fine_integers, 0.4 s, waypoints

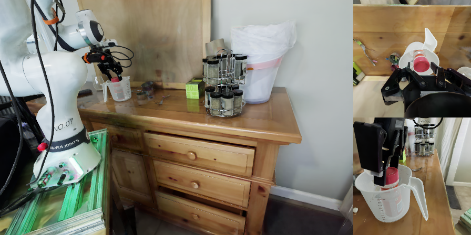R 183 458 127, 18 19 -96, -74 67 0, 69. Camera 217 -590 350, 25 85 -46, 94 -32 -10
18272,45750,12716,-11760,26451,1572,6857

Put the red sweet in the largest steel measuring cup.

19855,44230,17480,-10108,27419,1441,6819
